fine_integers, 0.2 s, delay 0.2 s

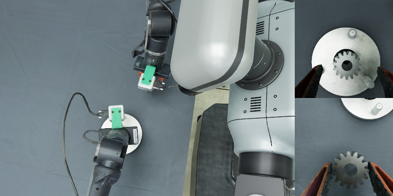R 237 -89 101, 6 41 -91, 99 -15 0, 42. L 306 71 77, 8 -41 -91, -98 -22 1, 66. Camera 197 242 991, 5 -30 -95, -99 -15 0
23747,-8947,10058,-21449,-18384,-4661,4190,30646,7107,7662,22072,-17581,4753,6593

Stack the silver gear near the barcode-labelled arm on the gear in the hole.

23727,-8939,10073,-21432,-18397,-4678,2960,30380,12772,8866,20618,-19044,4509,6576
